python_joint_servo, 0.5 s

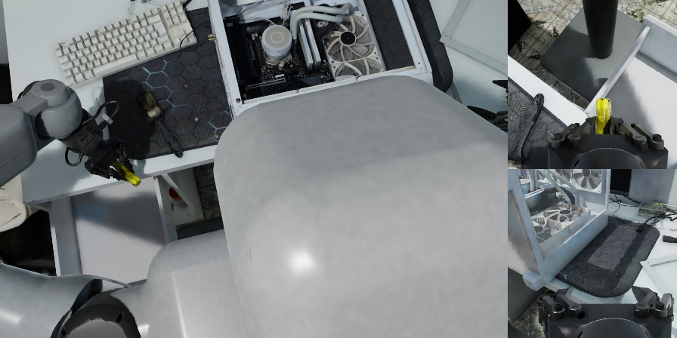R joints 63 -46 -88 88 32 -9 -71, 300 -572 132, 70 40 -59, 50 -87 1, 89. L joints 134 30 -74 -106 -7 -19 59, 325 255 59, -24 -20 -95, -59 81 -2, 23. Camera 17 29 1056, 25 -6 -97, -23 -97 0
right.servo_j([1.104, -0.796, -1.537, 1.536, 0.560, -0.161, -1.232])
right.gripper.move(0.089)
left.servo_j([2.337, 0.531, -1.295, -1.852, -0.117, -0.326, 1.032])
left.gripper.move(0.023)

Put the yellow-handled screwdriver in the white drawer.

left.servo_j([2.327, 0.292, -1.167, -2.103, -0.125, 0.130, 1.061])
left.gripper.move(0.000)
